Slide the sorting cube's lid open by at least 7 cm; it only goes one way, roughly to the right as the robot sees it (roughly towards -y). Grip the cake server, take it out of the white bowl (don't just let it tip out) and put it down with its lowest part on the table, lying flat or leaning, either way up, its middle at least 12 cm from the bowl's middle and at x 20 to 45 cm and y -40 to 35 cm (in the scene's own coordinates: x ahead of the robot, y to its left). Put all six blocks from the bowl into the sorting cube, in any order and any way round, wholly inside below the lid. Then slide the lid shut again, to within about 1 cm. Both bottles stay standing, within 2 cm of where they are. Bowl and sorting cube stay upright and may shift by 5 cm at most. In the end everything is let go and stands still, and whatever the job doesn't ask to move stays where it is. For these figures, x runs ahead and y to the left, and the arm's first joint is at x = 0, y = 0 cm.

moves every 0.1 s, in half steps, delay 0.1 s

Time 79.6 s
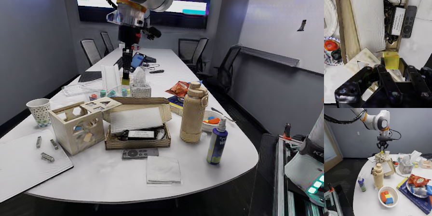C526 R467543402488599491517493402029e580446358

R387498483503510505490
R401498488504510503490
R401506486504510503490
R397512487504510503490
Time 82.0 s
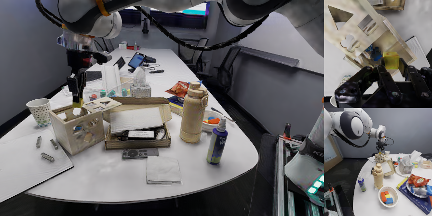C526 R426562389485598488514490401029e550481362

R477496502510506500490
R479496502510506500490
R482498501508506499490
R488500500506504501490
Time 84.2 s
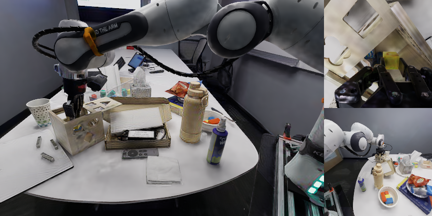C526 R419585387486599492511493401029e543500361

R482522501
R484522501
R484520501
R486520501
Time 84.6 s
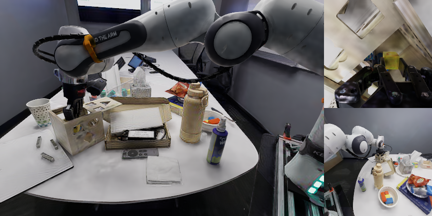C526 R418589387485599491511493401029e543505361

R486516501
R494512501
R500506498
R502506498
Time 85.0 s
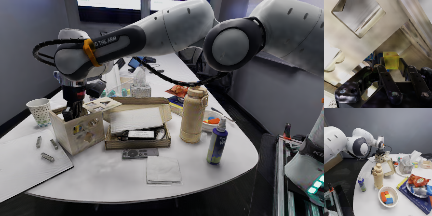C526 R417591387485598492511493401029e542507361

R504506499
R509506498
R509506498
R509506498
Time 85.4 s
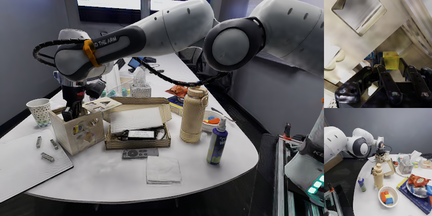C526 R417591387483598492511494401029e542507361

R509506498
R511506496
R513506496
R513506496
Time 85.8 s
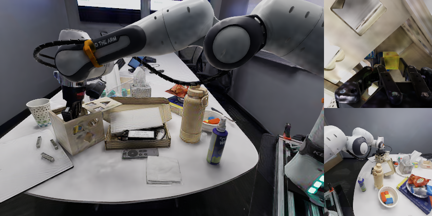C526 R416591387483598492510494401029e542506361

R511506498
R507506497
R502504498
R500504498
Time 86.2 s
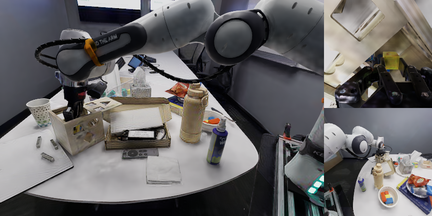C526 R418591387483598491510493401029e543504361

R498504500
R498504500
R498504500
R498504500
R498504500
R498504500
R498504502
R498504502
R498504502
R498504502
R498504502500498498514
R498504502500498498508
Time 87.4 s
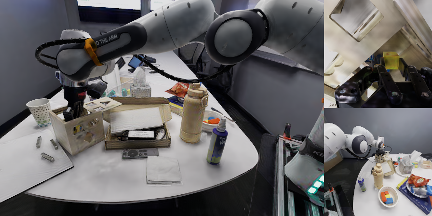C526 R418591387484598491510493401029e543504361

R498504502500498500508e498510500
R496498501e498506498
R495492503
R495490503
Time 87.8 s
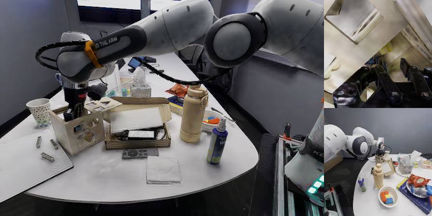C526 R418593387485598490510492401036e543505361

R495490503
R495492503
R498494502
hold
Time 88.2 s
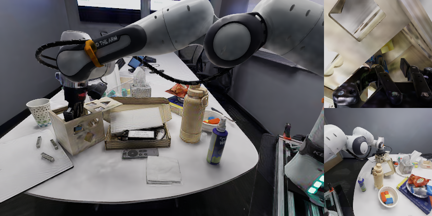C526 R418592387484598491511492401036e543505361

R510460500
R522424500
R530388503
R540368505
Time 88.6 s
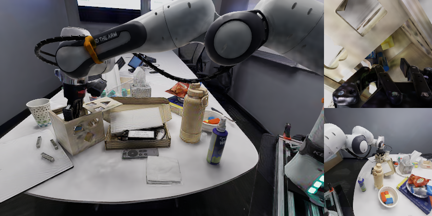C526 R417587388482598491511493401036e543502361

R558360505
R576360506499500494500
R597364505498500491500
R613368506498500491500
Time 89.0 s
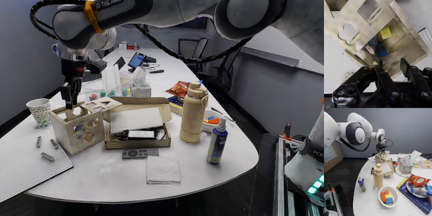C526 R419566390480598493511495401036e547487361

R635380506498500491500
R651392507498500491500
R630432499497498493500
R627456497499496492500
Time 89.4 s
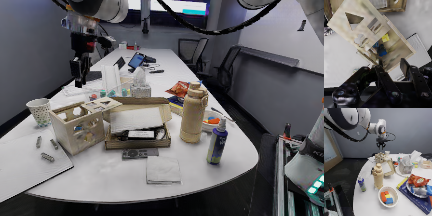C526 R431547394481598493510495401036e556470361

R623474494501494492500
R625480496503492492500
R603484494503494496500
R604486499505494497500
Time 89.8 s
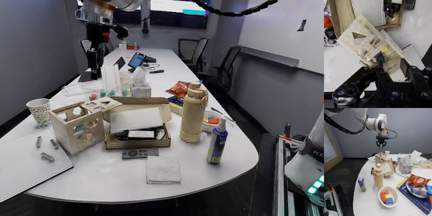C526 R444542396485599493512495401036e566458359

R608488501504494499500
R617492503506492499500
R600494500506494499500
R604494499506494499500
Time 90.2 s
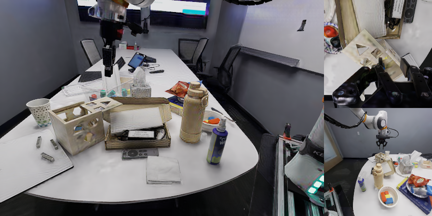C526 R455539399486599494514496401036e574451358

R608492499506494499500
R617492503506492499500
R600494500506494499500
R604494499506494499500
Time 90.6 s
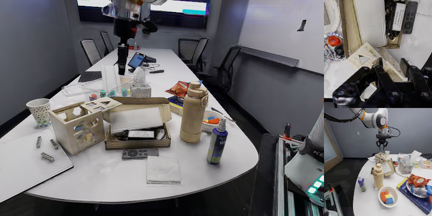C526 R467538401487599495516497401036e582445356

R606494499508494499500
R616496501508492499500
R598498500508492499500
R602496500508492499500
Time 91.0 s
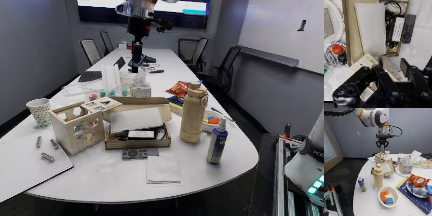C526 R479536404488599496517498402036e590440353

R605496503508492499500
R615496505511492498500
R597498502511494498500
R599496502511492498500
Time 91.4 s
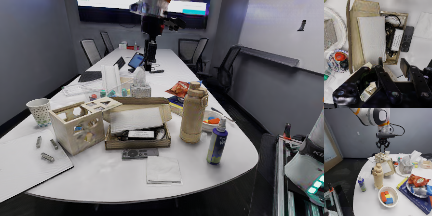C526 R490535406488599497519499402036e598437350

R603496503511492498500
R613498506511492498500
R597500504511492498500
R599500504511492498500
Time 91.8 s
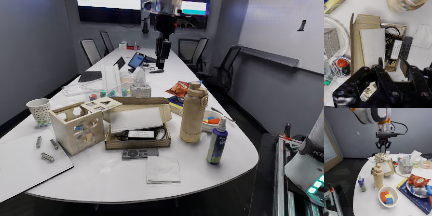C526 R502533409489599498521501402036e606435347

R603498505511492498500
R611498506513492498500
R595500503511492498500
R597500502511492498500
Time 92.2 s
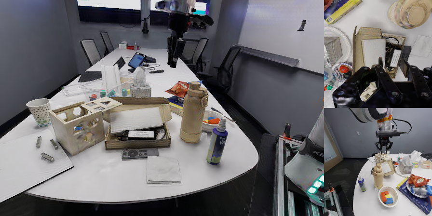C526 R513531411490599500523503403036e614434343

R601500502511492498500
R611500506513490496500
R595502503511492498500
R597500502511492498500
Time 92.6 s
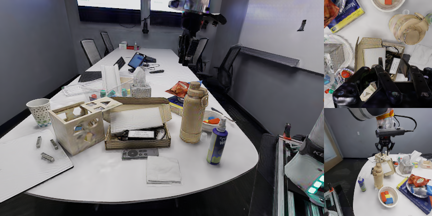C526 R525530414490599502525505403036e622433340

R602500500511492496500
R611500504511492494500
R594502499509492496500
R598508498509492496505
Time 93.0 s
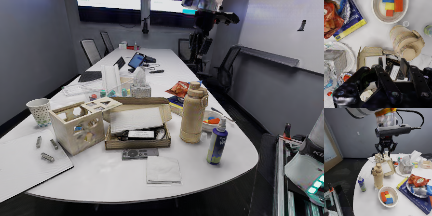C526 R536528417490599505527507404036e629434335

R602512496509490494505e556514441
R614516499512488492500e557518435
R594516495510490492500
R591530492509492494500
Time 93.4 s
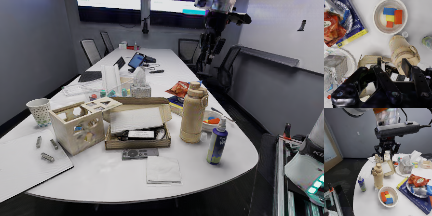C526 R548528420490599507530509405042e635435331

R589546490509492494500
R595562493509492494500
R574554493511492496500
R561566491511492496500
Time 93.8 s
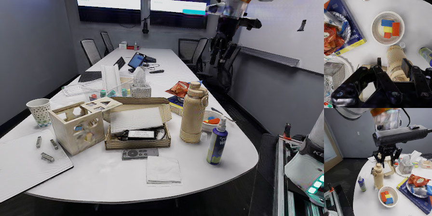C526 R559533420492599507532510406042e639436327

R547578486511492496500
R546594484511494496500
R539580485509494498500
R531586485509494498500
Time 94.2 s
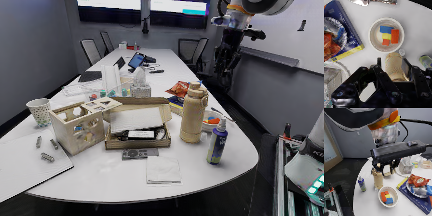C526 R565542420492599509533512406042e640437326

R525590486509494496500
R521604486509494496500
R519588485507494495500
R519592485505494495500
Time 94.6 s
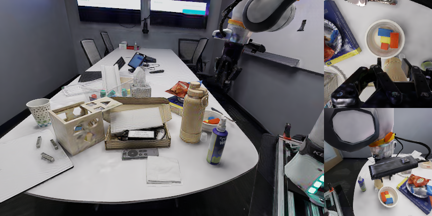C526 R567553419491599511534513407042e638436328

R517594485505494495500
R517600485507494495500
R517588485505494495500
R517580483505496495500
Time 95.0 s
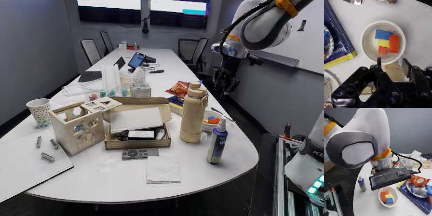C526 R567565418492599512536514408042e632434333

R515570484505496497500
R513562484505496497500
R511556482505496497500
R511548482
